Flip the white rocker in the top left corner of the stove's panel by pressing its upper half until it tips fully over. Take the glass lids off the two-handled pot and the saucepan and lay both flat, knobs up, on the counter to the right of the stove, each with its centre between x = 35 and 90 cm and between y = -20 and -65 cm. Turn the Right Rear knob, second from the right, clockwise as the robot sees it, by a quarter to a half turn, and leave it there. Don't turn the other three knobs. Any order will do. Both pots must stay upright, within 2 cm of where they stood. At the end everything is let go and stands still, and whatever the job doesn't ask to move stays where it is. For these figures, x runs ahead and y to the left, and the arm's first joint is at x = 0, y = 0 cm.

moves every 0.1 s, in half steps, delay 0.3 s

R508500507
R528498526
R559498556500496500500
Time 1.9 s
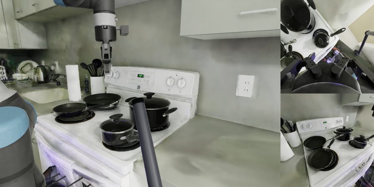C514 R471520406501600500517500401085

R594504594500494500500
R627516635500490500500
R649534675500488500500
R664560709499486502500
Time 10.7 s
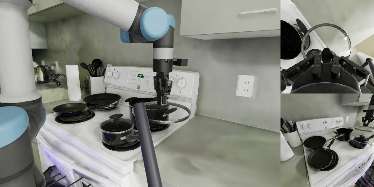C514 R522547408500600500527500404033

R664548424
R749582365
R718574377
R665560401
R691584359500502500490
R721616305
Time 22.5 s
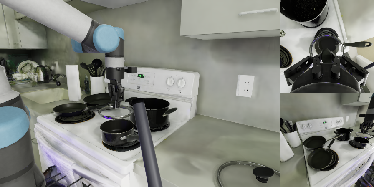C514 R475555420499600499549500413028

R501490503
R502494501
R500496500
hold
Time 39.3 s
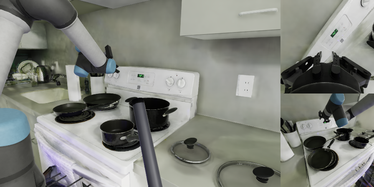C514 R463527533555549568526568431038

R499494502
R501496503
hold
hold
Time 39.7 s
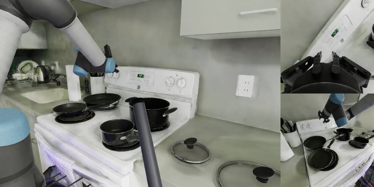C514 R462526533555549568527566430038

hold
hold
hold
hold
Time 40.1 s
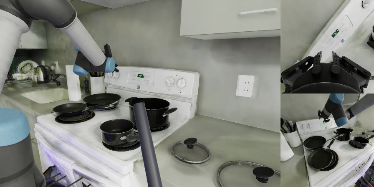C514 R462526534555549568527567431038

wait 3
R500502506498498499500
R495504524495496496500
R489504554489490491500
R479504589481484484500
R468504621472478478500
R455506648464472472500
R440508665457468468500
R425510675452464463500
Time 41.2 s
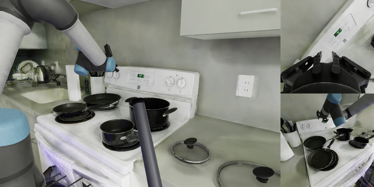C514 R461526539554549568531563429038

R412514676451460461500
R401518669450458458500
R394520656452458459500
R393522638454458460500
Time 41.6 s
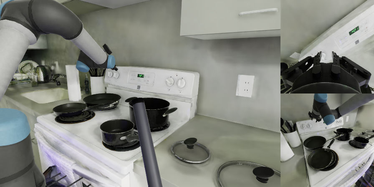C514 R455526558552554566547546425038

R394522617457460463500
R403522595461464467500
R417520572468470472500
R437516550476478479500
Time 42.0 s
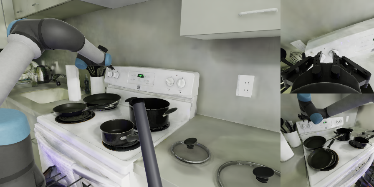C514 R443528577550558564566522428038

R458512530484486487500
R474508516490492492500
R484506507495496496500
R490504503
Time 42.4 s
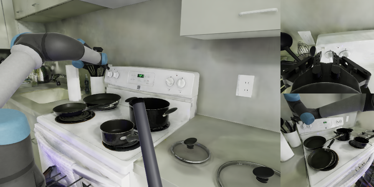C514 R433530587549561562576504436038

R493502501
R496502500
hold
hold
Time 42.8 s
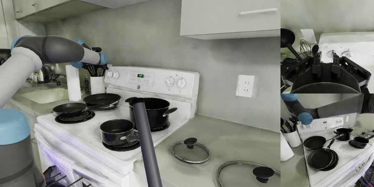C514 R431531589549561562578501437038

hold
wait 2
R503500503500500500462
R506502507500500500462
R507502509500500500462
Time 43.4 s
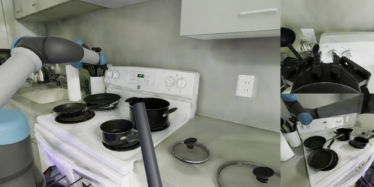C514 R431531589549562562578500438038

R508502512
R507502509500500500472
R510502508500500500486
R510502508
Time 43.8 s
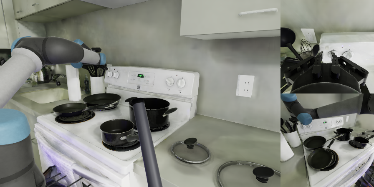C514 R431531589549561562578500438021

R510502508
R510502508
R510504506
R510504506
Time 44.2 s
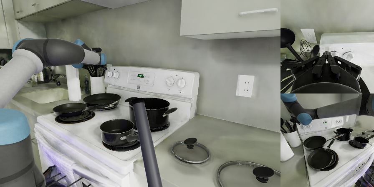C514 R431532590549561562578500438001

R510502506
R510502506
R510502506
R510502506
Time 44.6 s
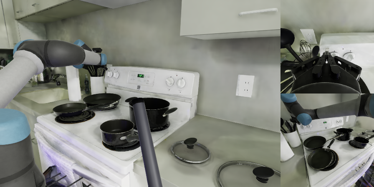C514 R432532591549561562578500438001

R510502508
R510502508
R510502508
R509502506
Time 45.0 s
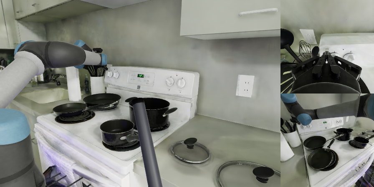C514 R433532592549561562578500438001

R507502503
R506502502
R506500500
R504500500
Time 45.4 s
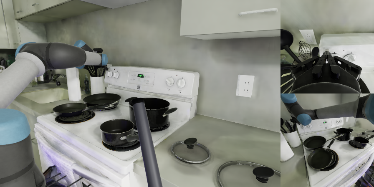C514 R433532593549561562578500438001

R504500500
hold
R498498495500500500514
R494494489500500500507
R487492484500500500507
R484486481500500500507
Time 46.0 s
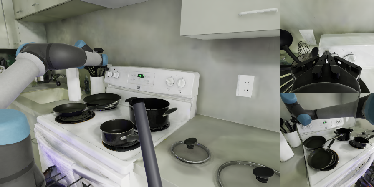C514 R434533593549561562578500438001

R481484482
R483484484
R481474482502500501540
R480466481502500501540
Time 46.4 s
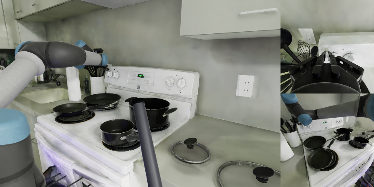C514 R433533591549562561578500438009

R479458478502500501540
R477456478503500499540
R481464482501500498540
R484472487501500498540
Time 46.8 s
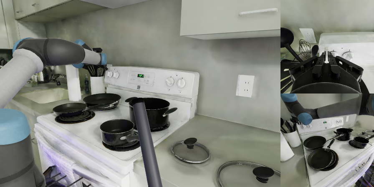C514 R432532590549562561578500438013

R489480491501500498539
R490484494500500500537
R491488494500500500531
R493488497502500501518
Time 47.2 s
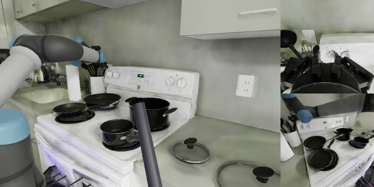C514 R430528588549562561578500438051

R494490498502500501505
R496492499
R498496499
hold
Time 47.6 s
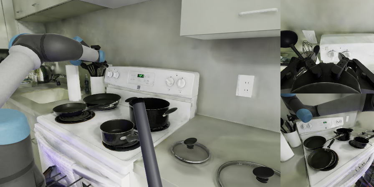C514 R430527587549562561578500438085

hold
hold
hold
hold
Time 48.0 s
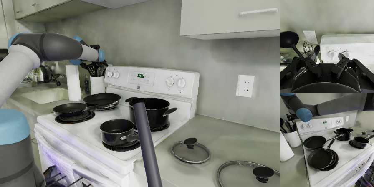C514 R429526587549562562578500438085

hold
hold
hold
hold
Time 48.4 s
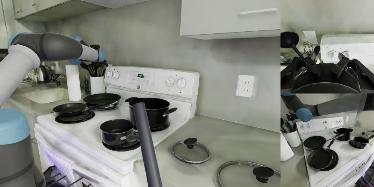C514 R429526587549562562578500438085

hold
hold
hold
hold
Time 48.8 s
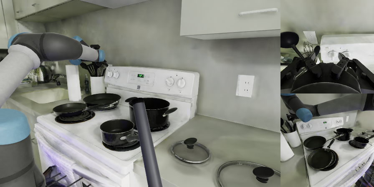C514 R429526587549562562578500438085

hold
hold
hold
hold
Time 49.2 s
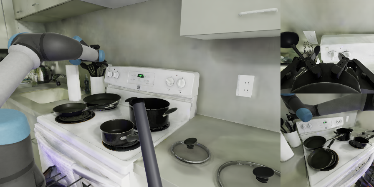C514 R429526587549562562578500438085

done
